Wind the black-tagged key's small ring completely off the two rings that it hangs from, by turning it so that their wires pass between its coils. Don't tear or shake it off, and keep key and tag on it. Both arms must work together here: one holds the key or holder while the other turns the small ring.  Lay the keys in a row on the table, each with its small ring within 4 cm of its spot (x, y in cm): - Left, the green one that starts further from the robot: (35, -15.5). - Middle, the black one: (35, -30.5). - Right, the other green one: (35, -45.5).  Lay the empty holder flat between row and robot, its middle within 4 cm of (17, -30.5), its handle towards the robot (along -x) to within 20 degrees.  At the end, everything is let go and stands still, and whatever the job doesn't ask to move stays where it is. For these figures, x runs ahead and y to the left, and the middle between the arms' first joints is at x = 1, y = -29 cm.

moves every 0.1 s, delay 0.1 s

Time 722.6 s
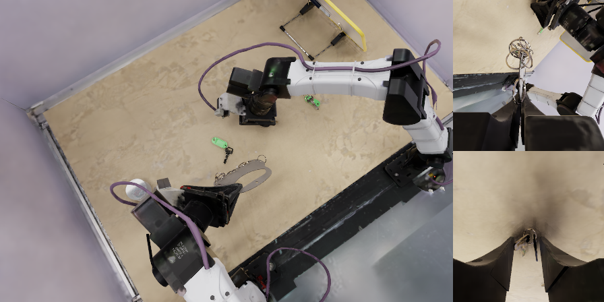C576 R530702327489599499497501600033 L507656272538568563496433574002

R498495500
R497495500
R497494501501500502506
R497493501501500502506
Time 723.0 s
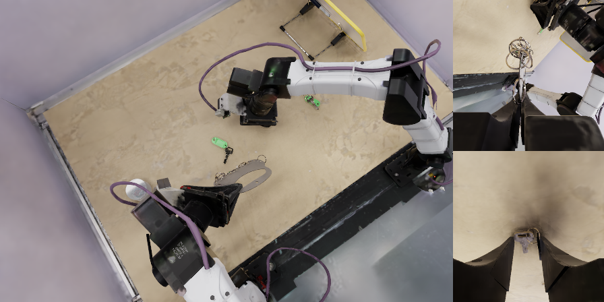C576 R530702327490599498497501600034 L507656272538568563496433574002

R497489501
R497486501
R497476501
R497468501
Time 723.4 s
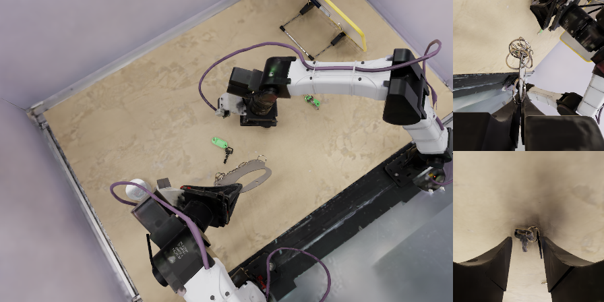C576 R530701327490599499497501600039 L507656272538568563496433574002

R498459501
R500454501
R502456500
R504461499
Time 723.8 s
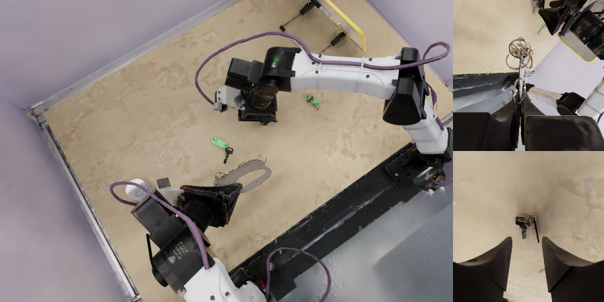C576 R528691327487599499497500600039 L507655272538568563496433574002

R506474498
R507485498
R507493498
R504495499
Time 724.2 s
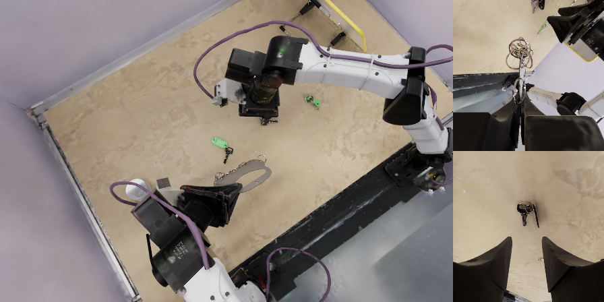C576 R529684327488599499497501600039 L507655272538568563496433574002

R502495500
R500495500
R500495500
R500495500
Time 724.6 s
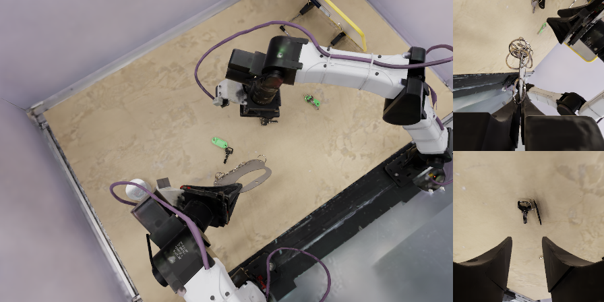C576 R529684327489599499497501600039 L507655272538568563496433574002

R499495500
R499495500
R499496500
R499496500
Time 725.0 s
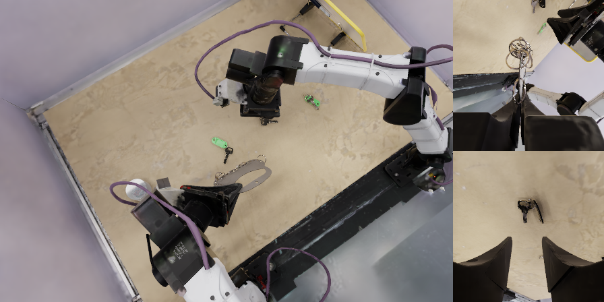C576 R529684327489599499497501600039 L507655272538568563496433574002

R500498500
hold
hold
hold
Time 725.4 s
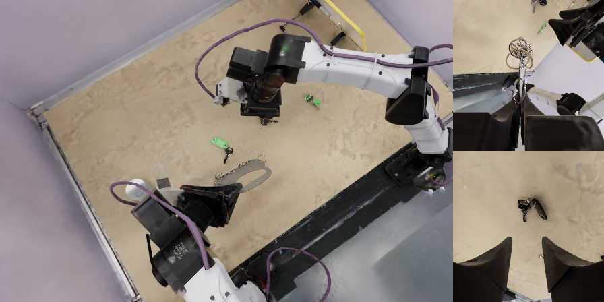C576 R529683327488599499497500600039 L507655272538568563496433574002

R500502500
R500502500
R500502500
hold
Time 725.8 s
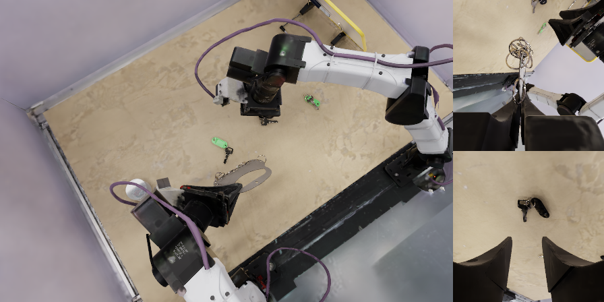C576 R529683327488599499497500600039 L507655272538568563496433574002

R500502500
R500502500
R506491503500505499500 L513505507
R512480505500510499500 L526510513501500500499
R516471507499515500500 L535514517
R517466508500518501500 L535519519501497500499
R517464510500521502500 L529519523501493500499
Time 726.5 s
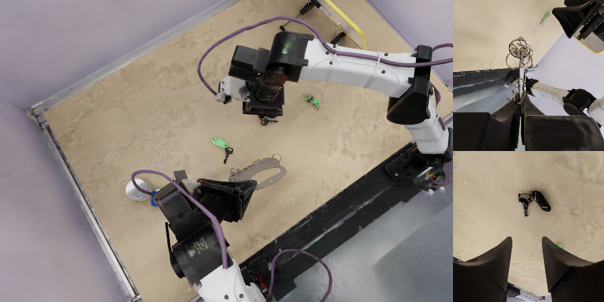C576 R532680327490599499503501600039 L517657274543567561501432573002

R516469509501521502500 L526519527502492500499
R515475507500521501500 L526518528502491500499
R515479506500521500500 L526516530504490501499
R516483505500521499500 L526515531504490501499
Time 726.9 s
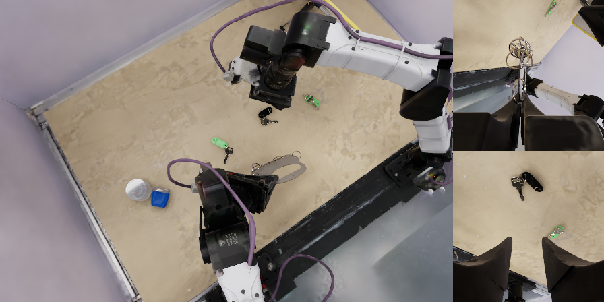C576 R536672330487599502519500598039 L529662278545567559503432574002

R517486506500522499500 L525515532505489501499
R517488505500523499500 L525516534505489501499
R517491505500522498500 L522516533506489501499
R518493505499524498500 L522517532508490501499
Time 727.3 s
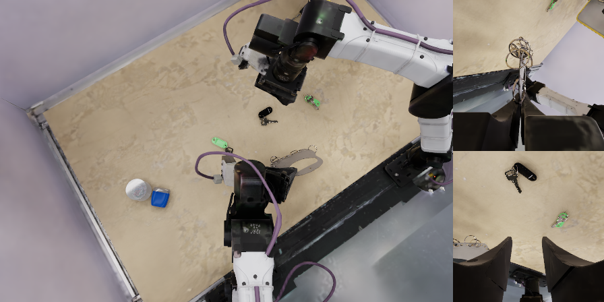C576 R540667331487599505538500592039 L542668284545567559504432573002

R519494506499525498500 L522519532510491501499
R517496505499521498500 L514513527509491501499
R517494506500523498500 L511514524511493501499
R517493505500523498500 L507513522513493502499
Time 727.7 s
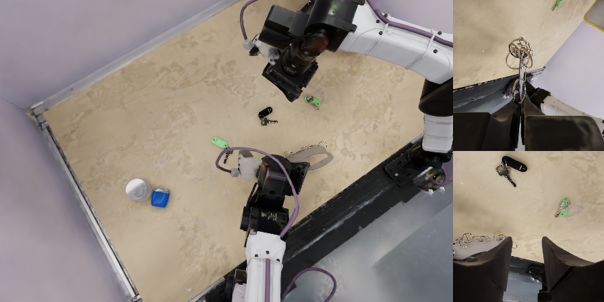C576 R544665333489599507556501583039 L551676288544566560505431572002

R515496504500520498500 L504511518512494502499
R517496505500521498500 L502513512511496502499
R516496505500522498500 L498509511511496501499
R515497505500520498500 L496508510511496501499
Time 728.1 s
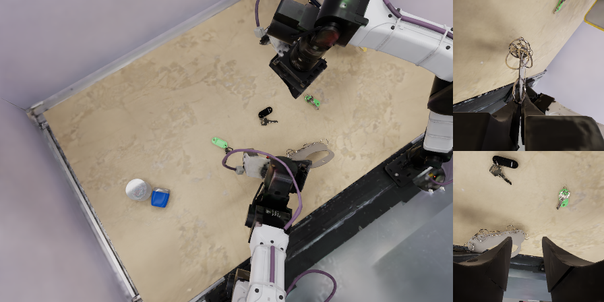C576 R547662334490599509570500572039 L554681291543564564506427568002

R514496505500520498500 L496510507510497502499
R514497505500518498500 L496507506510497502499
R514498504500517498500 L496505506510497502499
R514498504500516498500 L495505505509498502499
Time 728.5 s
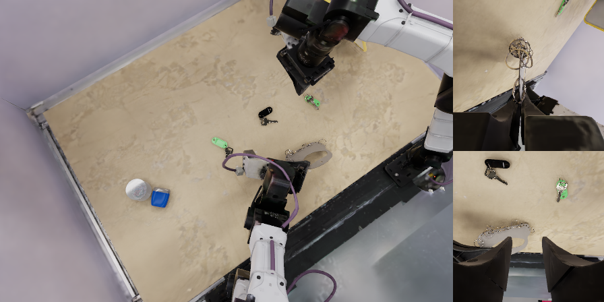C576 R550661335491599510579501561039 L554685291543562566506425566002

R511499503500513498500 L495503504507497502499
R508500503500509497500 L494505502506497503499
R506502502500506497500 L493507500505497502499
R506503502500504497500 L493508499504497502499
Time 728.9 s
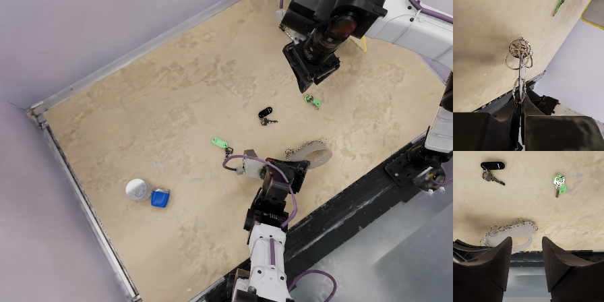C576 R552660335492599511586501551039 L555686291544558568507422563002

R505503503500503497500 L493508499503497502499
R504503503500503497500 L494504501503497502499
R504503502500502498500 L494501502504497502499
R502503502 L495501502504497502499
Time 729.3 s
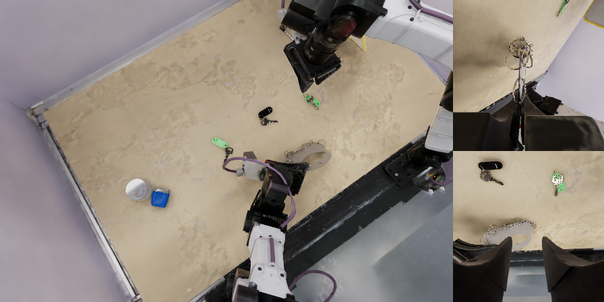C576 R553660335494599511587500549039 L554688290544559568507422563002

R501503501 L495501502504497502499
R500503500 L494501502504496502499
R500502500 L494500503503496502499
L496499503503497501499
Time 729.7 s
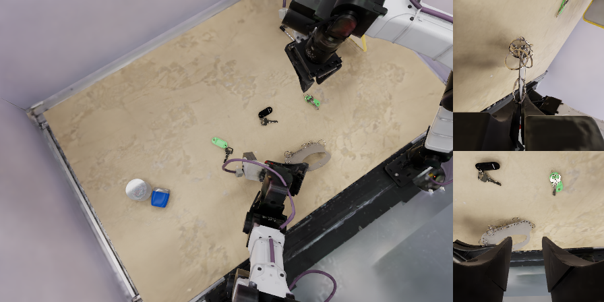C576 R553660336494599511587499549039 L554688290544558569507422562002

L497499503
hold
hold
hold
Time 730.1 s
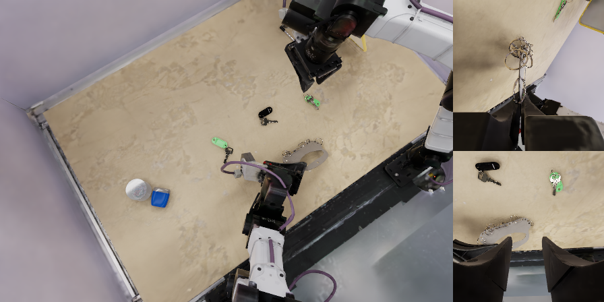C576 R553660336494599511587499549039 L553688291541557571507420560002

hold
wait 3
L500501500500501501514
L500501500500501502509
L500503500501502503507
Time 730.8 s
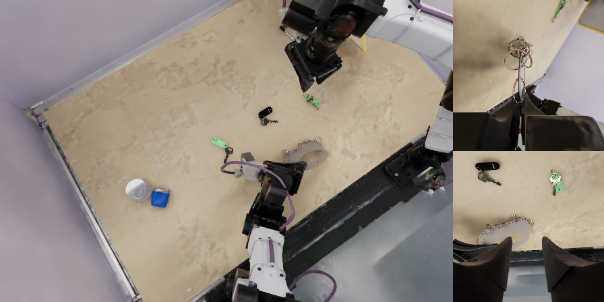C576 R553660336494599511587499549039 L553688291541557571507420560008

L499504500501502503500
L499507499500503505505
L498509498499503506506
L498512497499504508500
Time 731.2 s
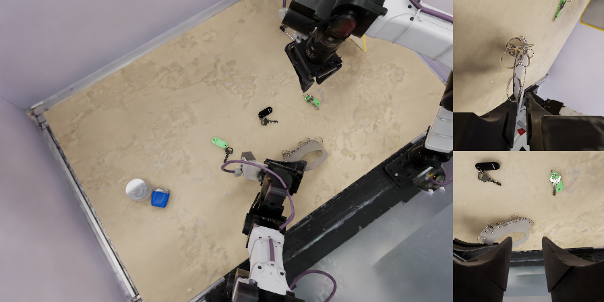C576 R553660336494599511587499549039 L553689291541557571510420559013

L497515496498505509500
L497517495496505510512
L497517495495505510512
L497516494494505510509
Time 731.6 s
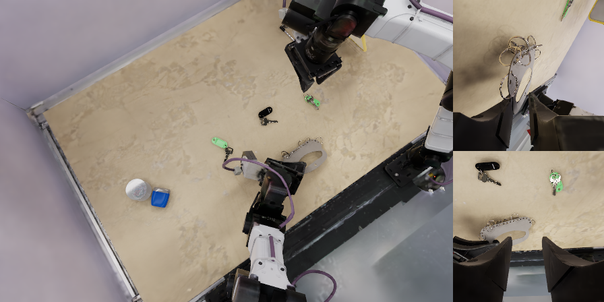C576 R553660336495599511587499549039 L552692290540560569518421558023

L496516494493504510500
L495515492492503509500
L493514490492503508500
L493511488492502507500
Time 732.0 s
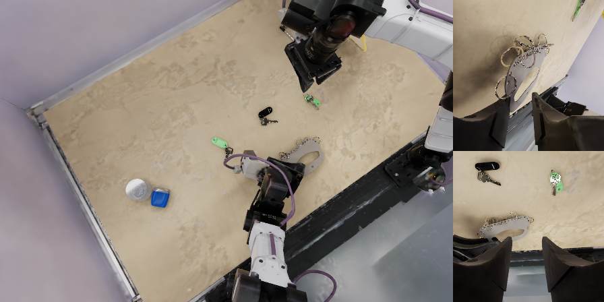C576 R553660336495599511587499549039 L552695289539565566526424560028

L492507486492501506500
L492503486493501505500
L491500486494500504500
L489501484495500503500
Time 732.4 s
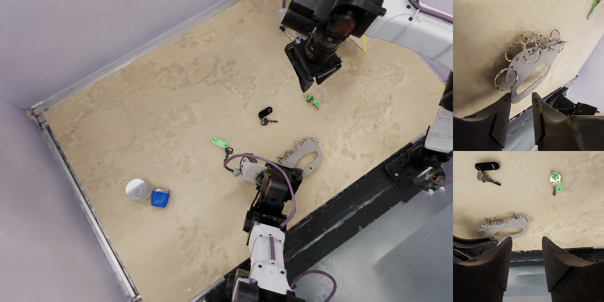C576 R553660336495599511587499549039 L551697285537569562530428563028

L488503482494500503500
L486505479494499503500
L486508476493499503500
L487501475493500503500
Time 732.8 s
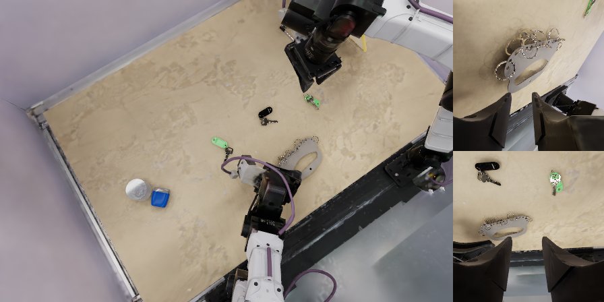C576 R553660336495599511587499549039 L548694283536569563531428562028

L487493476492500503500
L490477479493501503512
L492465482493502503512
L494454485493502503509
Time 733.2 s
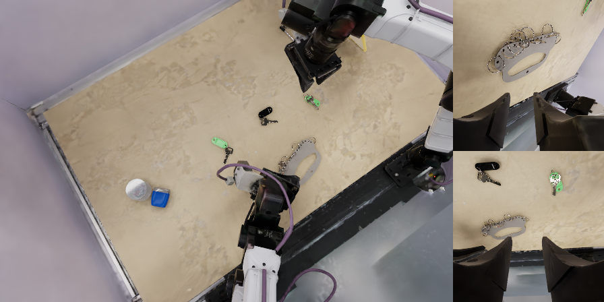C576 R553660336495599511587499549039 L546688279535569563532428562035

L494452485492502503500
L494474482490502503500
L495496480488502503500
L495512481488501503500
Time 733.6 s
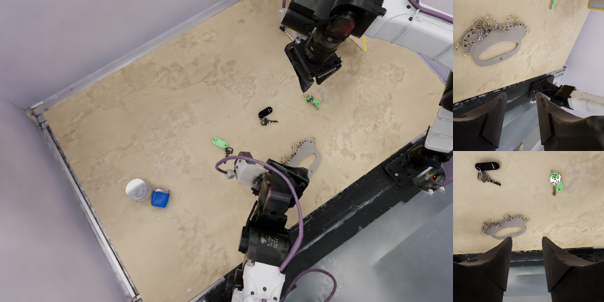C576 R553660336495599511587499549039 L545671280535567565534426558040

L496512484490501502500
L497507489493501501500
L498505491494500500500
L498503493495500500500
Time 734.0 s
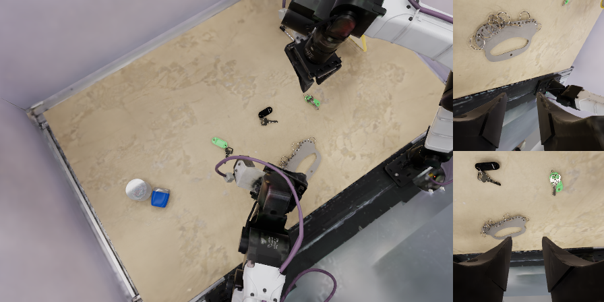C576 R553660336495599511587499549039 L545674277534572560535431563040

L499501496
hold
L500498501
hold
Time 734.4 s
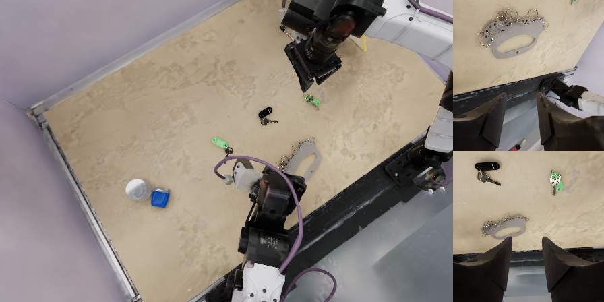C576 R553660336495599511587499549039 L544674275534574558536433565040

hold
hold
R500513492500498500461
R499526485500496500461
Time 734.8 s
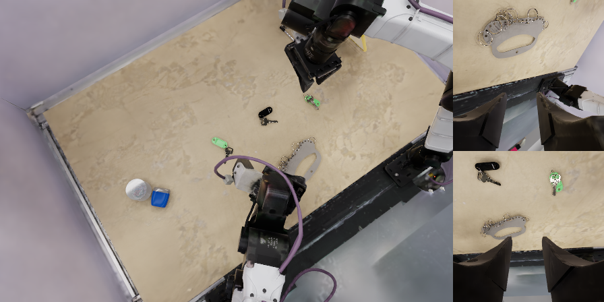C576 R553660336495599511587499549032 L544674275534574557536433565040

R499533480500494500475
R493528478502493504500
R487522477504492509500
R486518479504492510500
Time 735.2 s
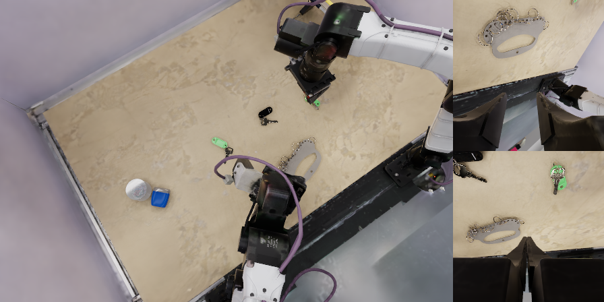C576 R557673331504600507586493551000 L544675275534575557536433566040

R487521480504492510500
R486525482503493509500
R488520484503494508500
R487519485503494508500
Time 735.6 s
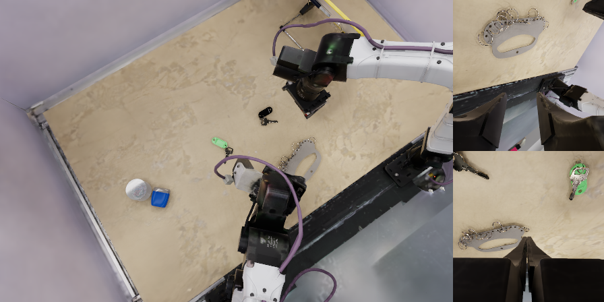C576 R557685324501600508582494557000 L544675275534575557536433566040

R487517487503495508500
R489514488502495508500
R490512490502496507500
R490509492502497507500
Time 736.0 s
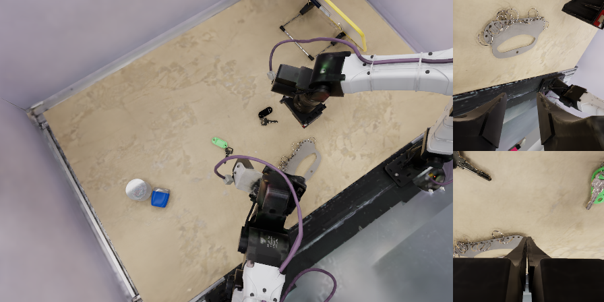C576 R556693321499600509580495560000 L544675275534575557536433566040

R490508492502497506500
R491504493501498505500
R492503494501498505500
R494503494501498504500
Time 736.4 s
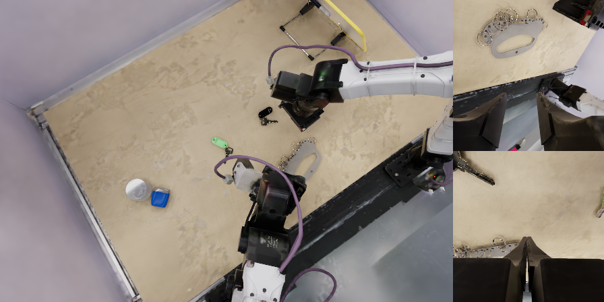C576 R556697320496599510579497561000 L544674276534574558536433565040

R496506493501498503500
R496505493500498503500
R496505493501499503500
R496505493
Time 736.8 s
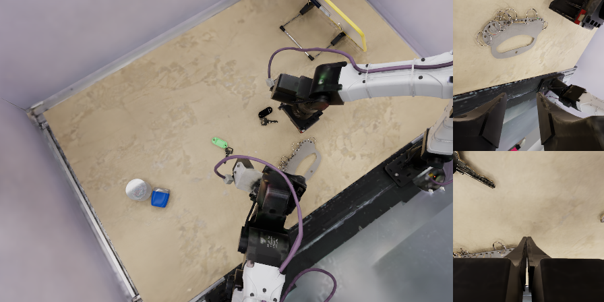C576 R556699319496599510579497562000 L544674276534574558535433565040

R497504493
R496501494
R495500495
R496499495
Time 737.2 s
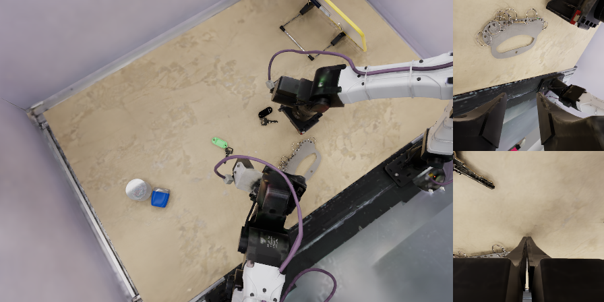C576 R556701319495599510578498562000 L544674276534574558535433565040

R496499495
R497499495
R498498497
R499498499
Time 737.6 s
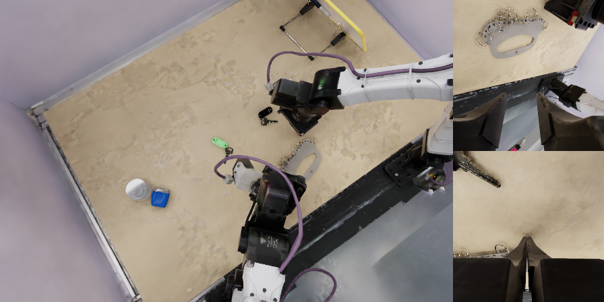C576 R555701318494599510578498563000 L544674276534574558535433565040

R500498501
R500498501
R500497501
R499497501
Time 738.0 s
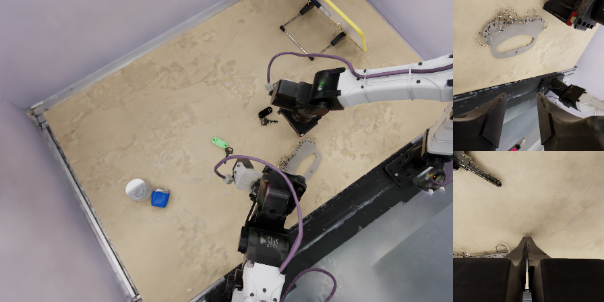C576 R555701317494599510578499562000 L544674276534574558535433565040

R500497501
R499497501
R500497501
R500498501
R500498501
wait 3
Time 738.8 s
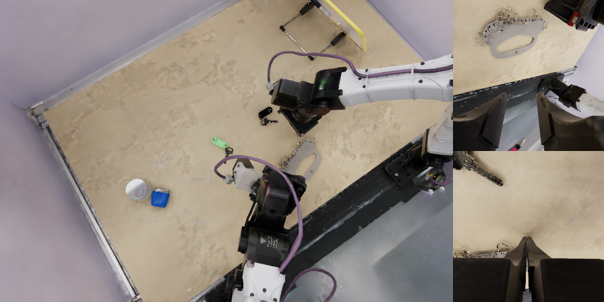C576 R555700317493599510578499562000 L544674276534574558535433565040

hold
R503500498
R505501495
R506500492
R505500489
R504499488
R504500489
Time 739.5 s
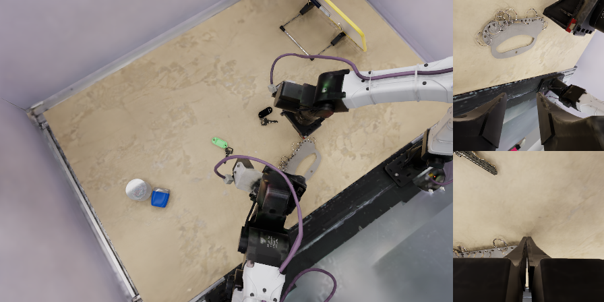C576 R557700316494599510578498562000 L544674276534574558535433565040

R504500490
R503501491
R502501493
R502501492
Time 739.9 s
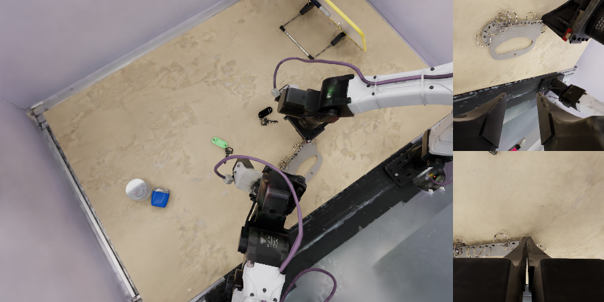C576 R559700313494599510578499563000 L544674276534574558535433565040

R503501492
R503501493
R501501495
R499501497
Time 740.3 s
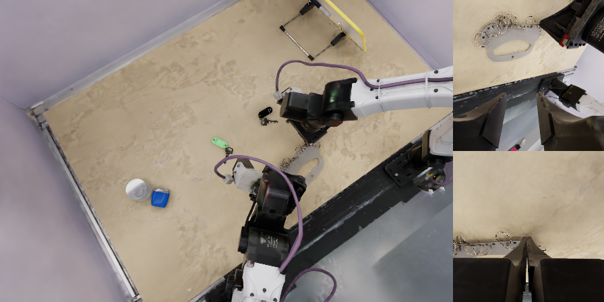C576 R560700310494599510578499563000 L544674276534574558535433565040

R499502498
R499502499
R499502499
hold
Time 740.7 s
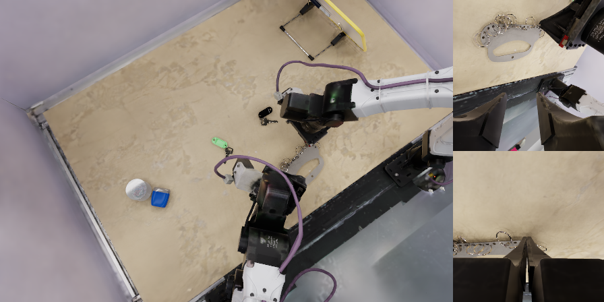C576 R560700310493599510578499562000 L544674276534574558535433565040

hold
hold
hold
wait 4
R498497504 L489491496500498500540
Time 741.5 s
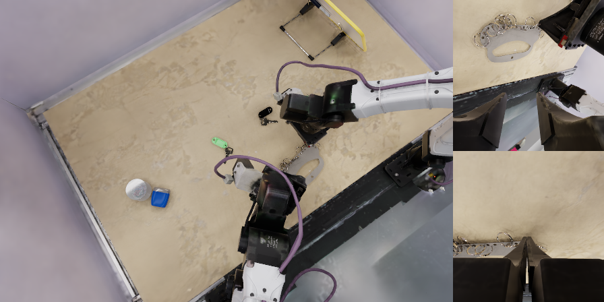C576 R560700310493599511578499562000 L544674276534574558535433565040

R495493509 L478482493500495500540
R493481514 L469474489500494500529
R490470519 L468471484499496500500
R490460523 L472478480497498500500
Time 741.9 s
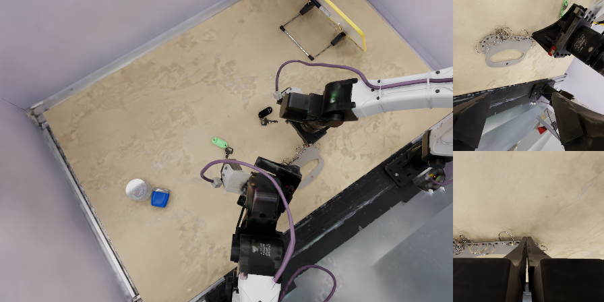C576 R559698311492599511578499562000 L536667277528572564529430566080

R494456525499500498500 L476484477495499500500
R500462520499500497500 L485491477494502500500
R503462520498500496540 L487490478494502499500
R506462520498501495540 L487488480495502499500
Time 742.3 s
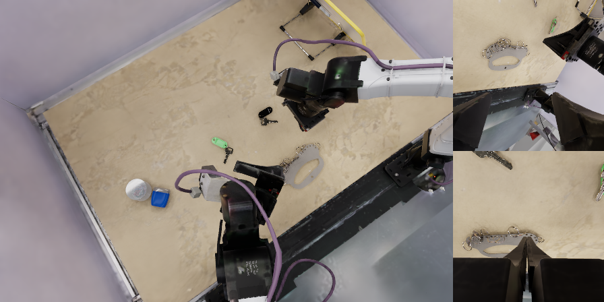C576 R554687317490599512580501560000 L527660275523572566524430567080

R504462520498501496540 L486488481496501499500
R503462521498502496540 L486487482496502499500
R505466520497502495538 L488488482496502498500
R505469519497502494524 L490488483497502498500
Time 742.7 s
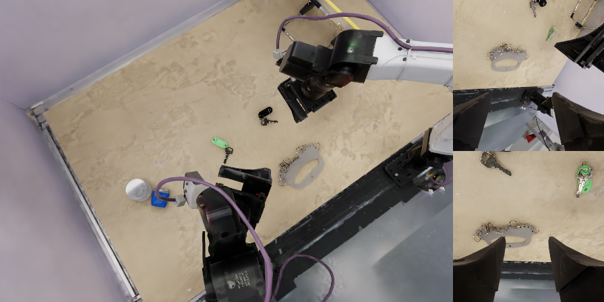C576 R553675323489598513582502558055 L519655272519572566521431569080

R506479514497501494500 L497493485497504498500
R507483511497501494500 L505499487497506497500
R508487509497500494500 L509503490497506497500
R506486511497500495500 L510504492497505497500
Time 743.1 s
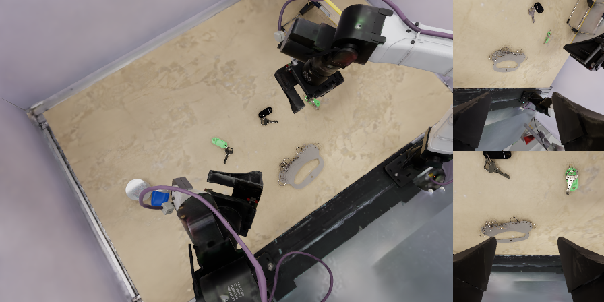C576 R552665327491599513584501555079 L514650270517572567520431570080

R504487512498500496500 L509503493498505497500
R504489510498500497500 L508503494498504497500
R504492508498500497500 L508502494498504497500
R504493508498500497500 L506502495498503498500
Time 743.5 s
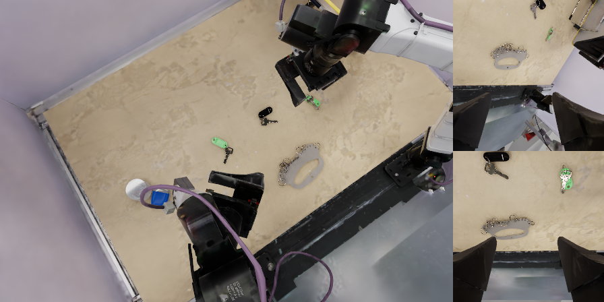C576 R552661330491599513585500553079 L515650269518573566520431570080

R503493509498500497500 L504501496
R502494509498500497500 L503501498
R503495508498500497500
R503498506498499497500
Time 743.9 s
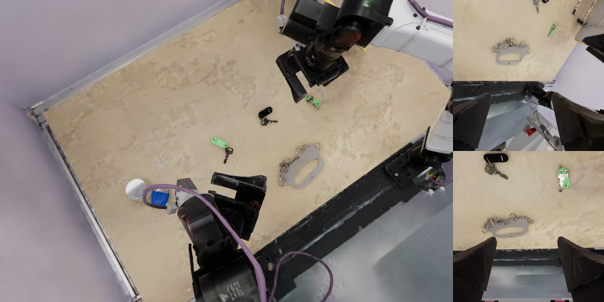C576 R552658331492599513585500552079 L517651268521573564521432570080

R503500505498499497500
R503501505498499498500
R502501505498499498500
R501501505
